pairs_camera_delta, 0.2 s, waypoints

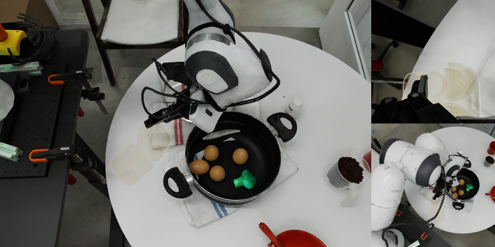R -79 -3 754, -72 31 62, 60 -19 78, 74. Camera 765, -2 -46 -89

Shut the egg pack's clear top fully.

position x=+1 y=+7 z=+7 rotation rx=-0.8 ry=+0.1 rz=-1.2 grip=-1
